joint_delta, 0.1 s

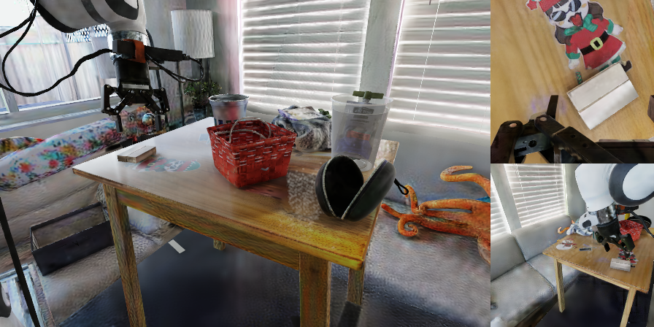R joints 18 -5 18 -129 -9 105 -49, 361 208 56, -17 -34 -92, -99 5 16, 88. Camera 106 -439 248, 61 69 -39, 74 -67 -2

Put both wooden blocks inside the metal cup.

R503629506646480368623501
